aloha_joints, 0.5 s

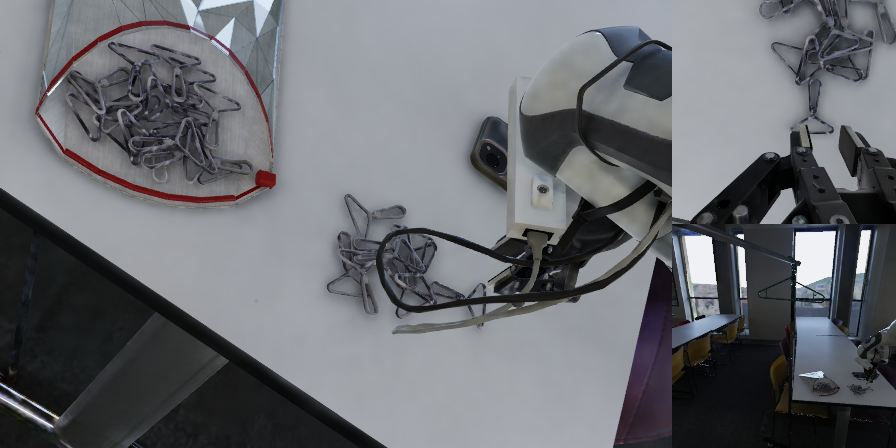R joints -17 41 -18 -97 16 137 68, 567 -380 74, 0 -3 -100, 93 -36 1, 29. Camera 302 210 696, 38 -52 -76, -22 -85 47
[-0.301, 0.722, -0.318, -1.687, 0.277, 2.385, 1.194, 0.33]

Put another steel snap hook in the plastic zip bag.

[-0.352, 0.746, -0.302, -1.636, 0.296, 2.334, 1.156, 0.32]
